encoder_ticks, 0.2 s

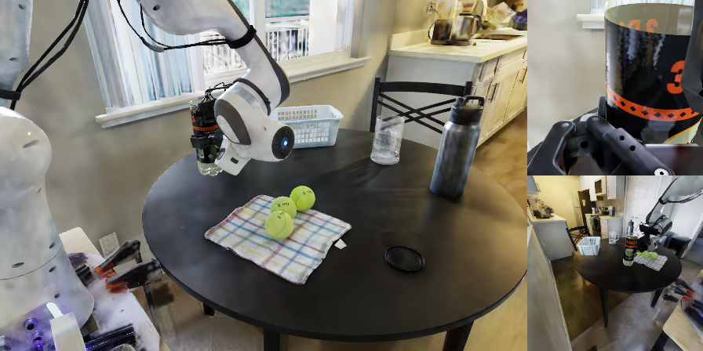R joints 17 22 -22 -132 88 93 26, 487 209 172, 5 97 -24, 100 -5 3, 76. Camera 13 -577 505, 59 67 -46, 74 -67 -3
2241,2302,1798,540,3051,3110,2341,76

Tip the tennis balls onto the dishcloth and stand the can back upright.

2239,2371,1810,579,3082,3123,2337,35
